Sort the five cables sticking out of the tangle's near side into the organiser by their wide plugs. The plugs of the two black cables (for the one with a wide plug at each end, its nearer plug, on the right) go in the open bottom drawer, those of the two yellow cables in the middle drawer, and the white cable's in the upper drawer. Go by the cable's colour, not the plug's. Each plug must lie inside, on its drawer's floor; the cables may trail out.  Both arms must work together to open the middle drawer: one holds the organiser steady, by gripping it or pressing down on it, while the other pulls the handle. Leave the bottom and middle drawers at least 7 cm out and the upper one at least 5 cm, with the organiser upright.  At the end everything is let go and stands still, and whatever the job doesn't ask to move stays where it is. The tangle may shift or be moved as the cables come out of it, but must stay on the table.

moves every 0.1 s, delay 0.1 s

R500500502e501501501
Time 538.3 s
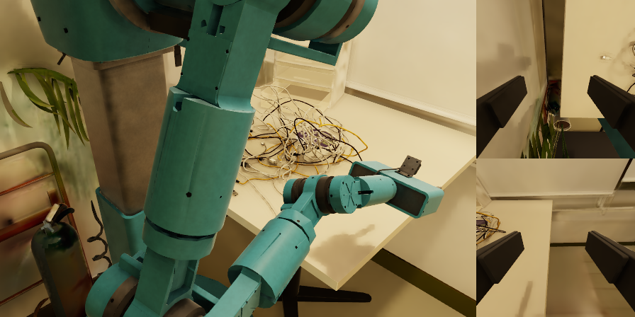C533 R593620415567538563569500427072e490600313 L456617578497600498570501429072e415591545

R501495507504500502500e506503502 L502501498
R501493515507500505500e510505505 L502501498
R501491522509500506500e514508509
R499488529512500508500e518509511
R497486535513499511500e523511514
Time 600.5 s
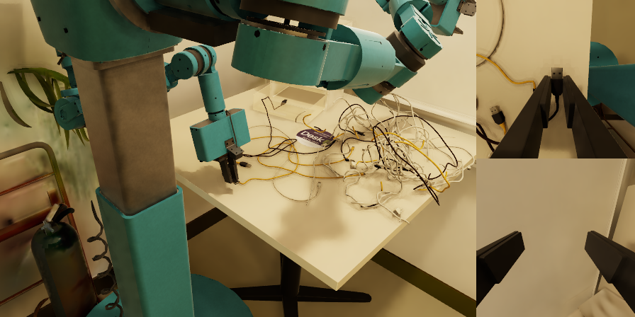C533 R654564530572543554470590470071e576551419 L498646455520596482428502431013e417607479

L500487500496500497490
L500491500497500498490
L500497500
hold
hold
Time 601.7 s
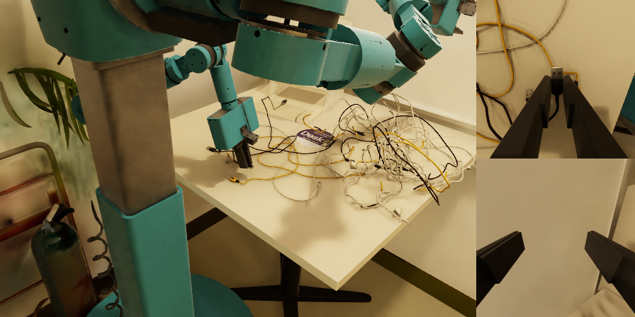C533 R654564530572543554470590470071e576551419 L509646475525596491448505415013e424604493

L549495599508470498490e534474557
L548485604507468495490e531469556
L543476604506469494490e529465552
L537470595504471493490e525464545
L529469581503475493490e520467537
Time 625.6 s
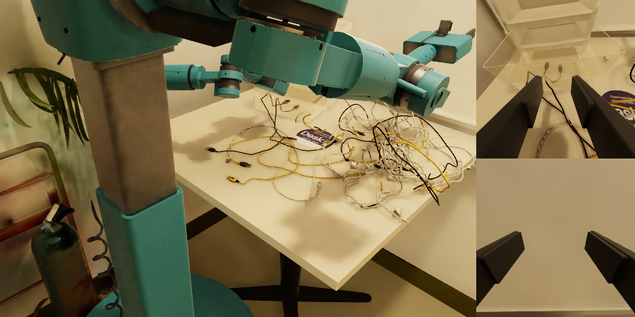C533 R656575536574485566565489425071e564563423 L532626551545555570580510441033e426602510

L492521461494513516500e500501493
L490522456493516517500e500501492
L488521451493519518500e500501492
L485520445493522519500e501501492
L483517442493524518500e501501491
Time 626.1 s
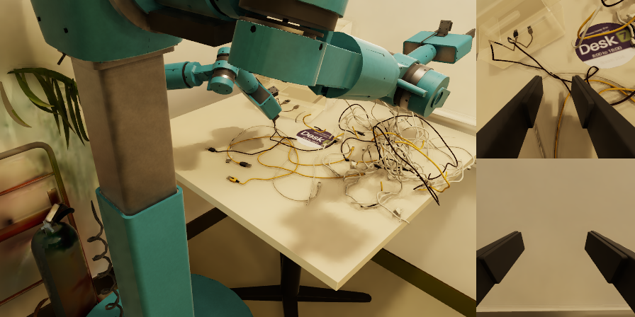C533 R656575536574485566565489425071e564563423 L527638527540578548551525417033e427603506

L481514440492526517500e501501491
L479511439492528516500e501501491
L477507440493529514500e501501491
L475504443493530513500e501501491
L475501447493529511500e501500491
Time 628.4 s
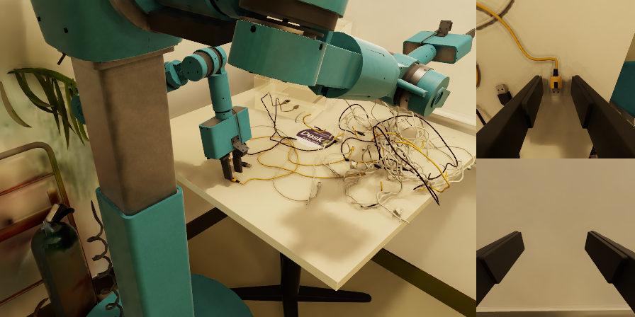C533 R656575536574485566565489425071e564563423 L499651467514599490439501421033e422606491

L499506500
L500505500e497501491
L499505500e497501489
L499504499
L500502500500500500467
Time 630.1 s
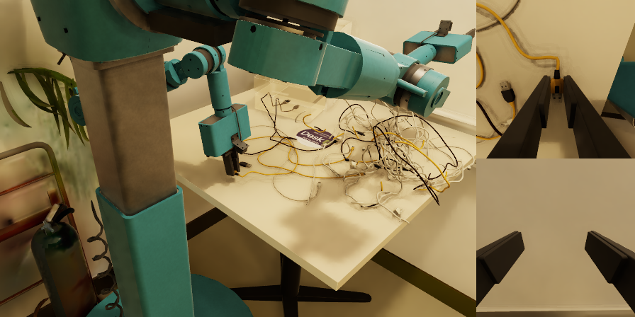C533 R656575536574485566565489425071e564563423 L499648467514599491439501420015e422606488

L501486500
L501486499
L501490500
L501496500
hold
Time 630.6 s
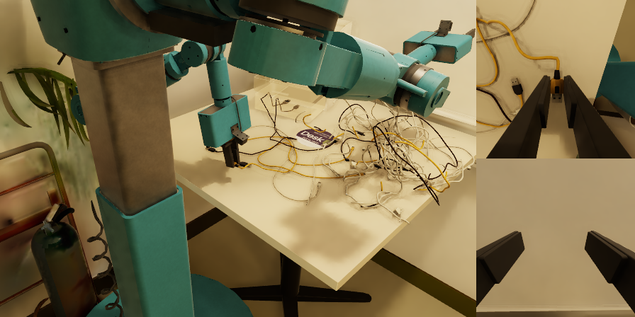C533 R656575536574485566565489425071e564563423 L499642467514599491439501420015e425604486

hold
hold
L503502505501501500490e503499504
L512505520504504501490e511495516
L524508540507508502490e522489532
L534508559509511502490e529482546
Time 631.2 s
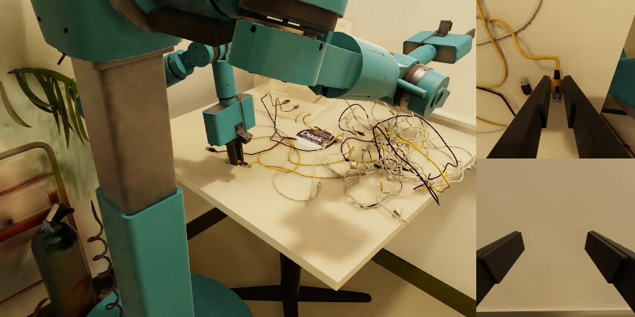C533 R656575536574485566565489425071e564563423 L503643473512599494435503424015e429602492

L541502577509511502490e534473555
L545493591509510502490e537463560
L546481599508508502490e537453561
L544469601506505501490e534445559
L540458597504503499490e528442553
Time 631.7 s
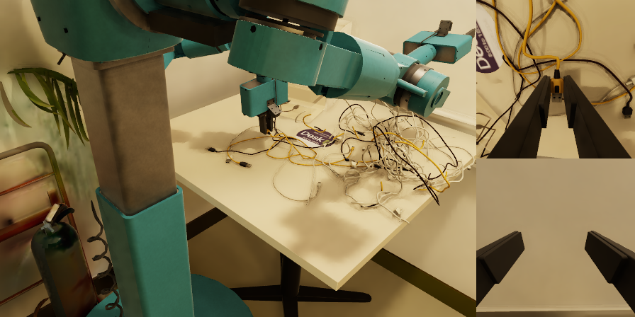C533 R656575536574485566565489425071e564563423 L525640518508600506421510439015e446584520

L534452587502502497490e522443545
L527452570501501496490e515449536
L519460551501500496490e510459525
L510475530e505476514
L503490511e502491504
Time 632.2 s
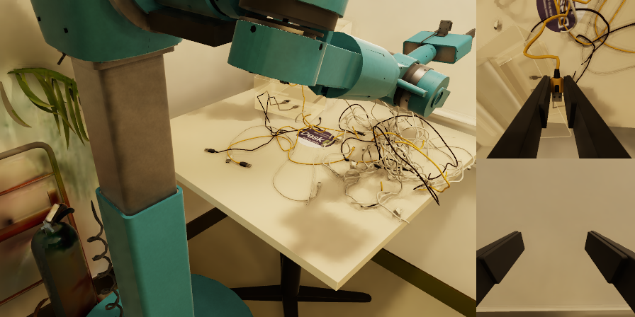C533 R656575536574485566565489425071e564563423 L539618555513599509420516442015e456558540

L501498502
hold
hold
hold
hold
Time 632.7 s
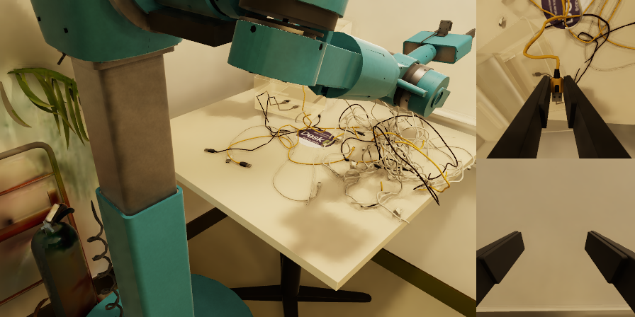C533 R656575536574485566565489425071e564563423 L539617557513599509420516442015e456556542

hold
L506501510499500498490e500495504
L518503532499500494490e502483510
L524502550501499491490e503475514
L516499543502498493490e501480511
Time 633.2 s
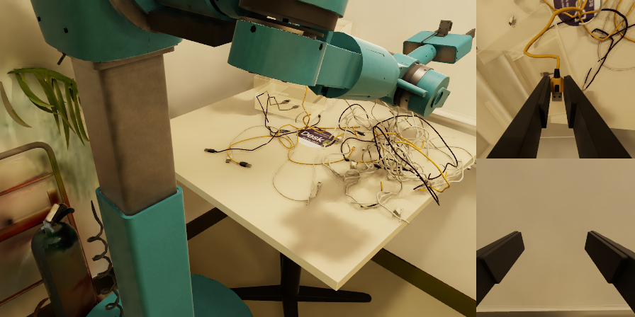C533 R656575536574485566565489425071e564563423 L545618566520598508421521443015e457552543

L504498519501498497490e500491505
L501499504
hold
hold
hold
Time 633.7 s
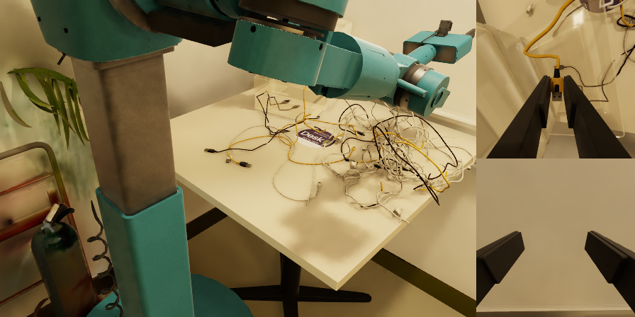C533 R656575536574485566565489425071e564563423 L547618574524597510423525441015e457548546

hold
L500506499
L500512500
L499514500
L499514500
L500514500e502497499
L500512499e502496500
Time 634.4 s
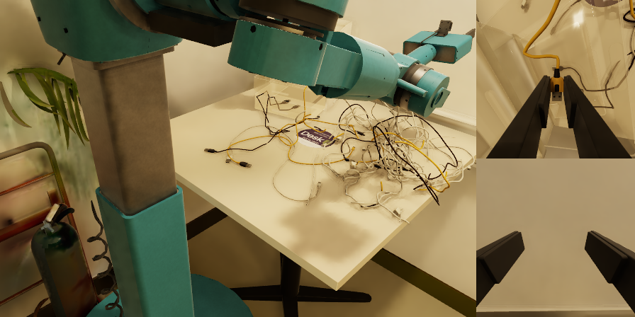C533 R656575536574485566565489425071e564563423 L548624574525596509423525441015e457549545

L499511501
L500513501
L500514500
L499512499
L499509500
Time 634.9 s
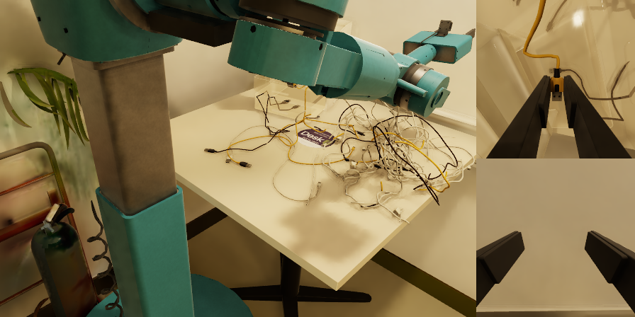C533 R656575536574485566565489425071e564563423 L548630574525596509423525441015e457549544

L500507500e504494498
L500504500500500501518e503494499
L499501501500500501518
L501499499500500500511
hold
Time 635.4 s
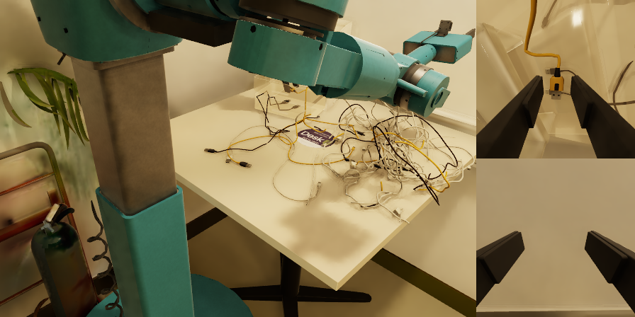C533 R656575536574485566565489425071e564563423 L547634574523597509423524441032e458548544

hold
hold
L500494500
L500488500
L500487501
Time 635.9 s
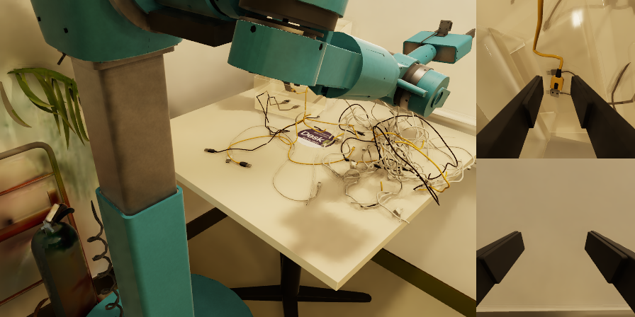C533 R656575536574485566565489425071e564563423 L547632573524597509423524441032e458548544

L500486501
L500486501
L500491500
L500491500
L500488501
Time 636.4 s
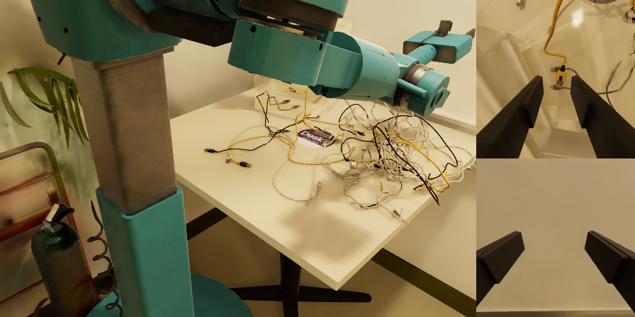C533 R656575536574485566565489425071e564563423 L547625574524597509423525441032e457547546

L501486501
L500486500
L500486500
L501492501
L501497501
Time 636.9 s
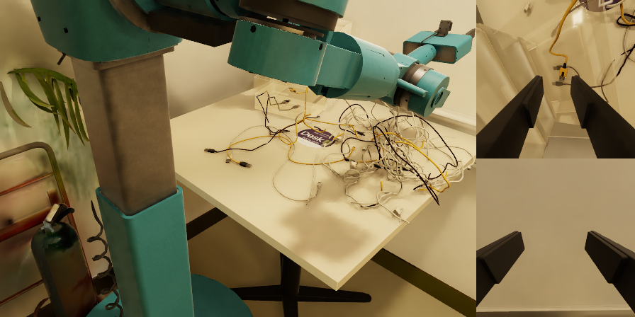C533 R656575536574485566565489425071e564563423 L547618574524597510423525441032e456546548

hold
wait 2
L499500494e498504500
L495500480499499501500e496512499
L490501466498498503500e495518496
L486499458498498504500e495522493
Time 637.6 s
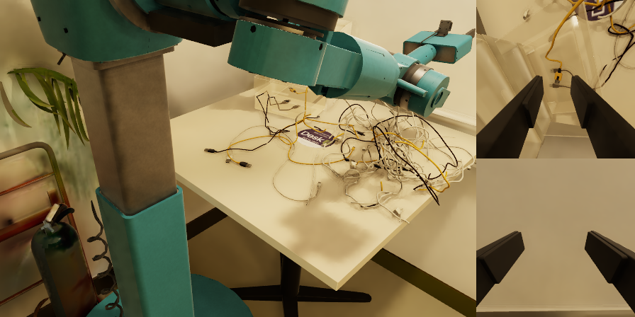C533 R656575536574485566565489425071e564563423 L546617568522597509424523440032e455549548

L483497459498498503500e494523493
L484497466499498502500e493520495
L489498479e496512496
L496500492e499505498
hold
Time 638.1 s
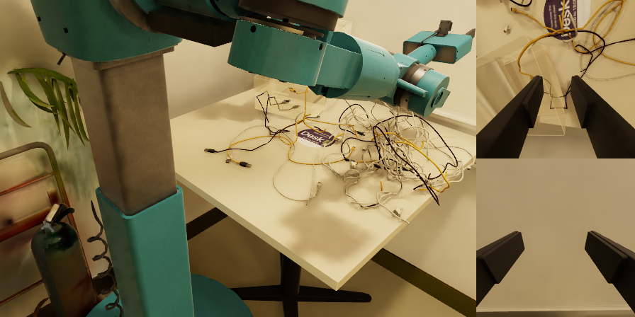C533 R656575536574485566565489425071e564563423 L539616551518598507425519437032e452558545

hold
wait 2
L498504496500499501500e500503497
L492516482499497501500e497516491
L485530463498495501500e491532483
L477540446497494502500e485544474
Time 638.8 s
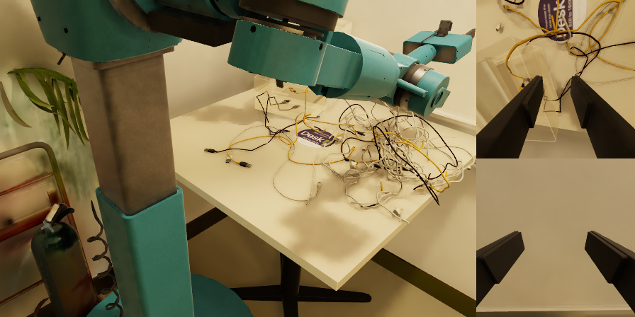C533 R656575536574485566565489425071e564563423 L536621546517598508427517434032e450564542

L470542433496492501500e480551466
L465539425495490500500e474554460
L461533422493488499500e470552455
L460524424491486498500e467547453
L461516431490486499500e467539454
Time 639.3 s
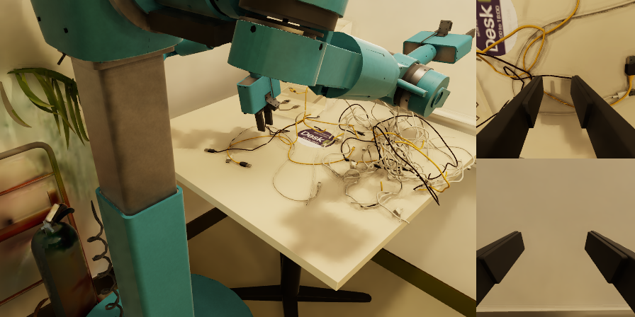C533 R656575536574485566565489425071e564563423 L519640508517599502443511418032e439589523

L466509442491488499500e471530459
L474504457493490499500e477521469
L484501475495494500500e486511481
L494500490e495504493
L499500498
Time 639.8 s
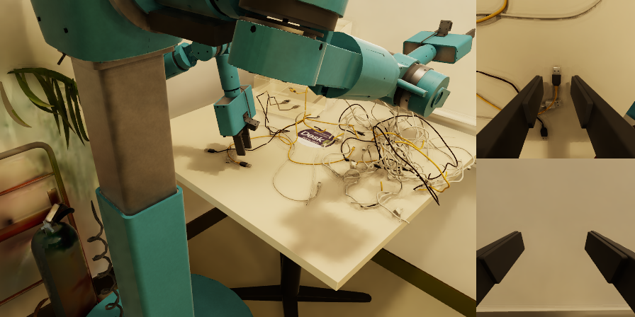C533 R656575536574485566565489425071e564563423 L506643485519598493459501409032e427602506

hold
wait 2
L501506500
L501512500
L500514501500501500500
L500514501
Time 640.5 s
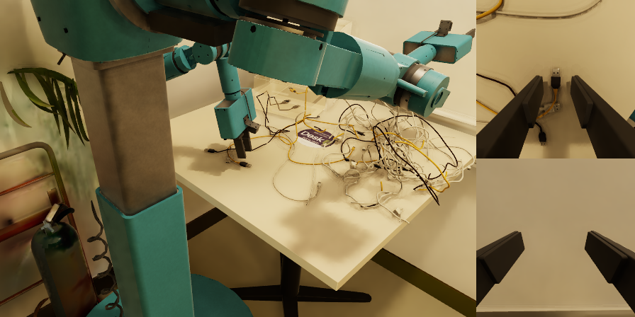C533 R656575536574485566565489425071e564563423 L506646485519598492459501409032e426603506

L500514501500502500500e494504492
L500514500e495504491
L500510499
L499506500
L500504500
